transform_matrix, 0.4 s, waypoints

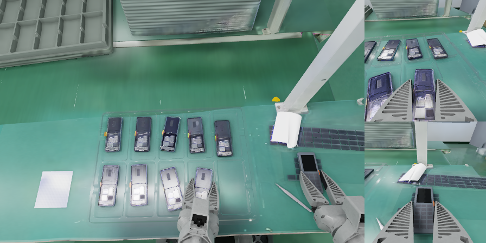R 516 -265 21, 82 5 -57, 6 -100 0, 51. L 476 67 21, 75 -9 -65, -11 -99 0, 56. Camera 383 89 732, 39 7 -92, 5 -100 -5
right matrix: 0.572 0.060 0.818 0.516 0.031 -0.998 0.052 -0.265 0.819 -0.005 -0.573 0.021; gripper: 0.051
left matrix: 0.650 -0.113 0.751 0.476 -0.071 -0.994 -0.088 0.067 0.757 0.004 -0.654 0.021; gripper: 0.056

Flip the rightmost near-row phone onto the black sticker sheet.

right matrix: 0.574 0.061 0.817 0.516 0.031 -0.998 0.053 -0.265 0.818 -0.005 -0.575 0.020; gripper: 0.069
left matrix: 0.651 -0.114 0.751 0.477 -0.072 -0.993 -0.089 0.067 0.756 0.003 -0.655 0.021; gripper: 0.042
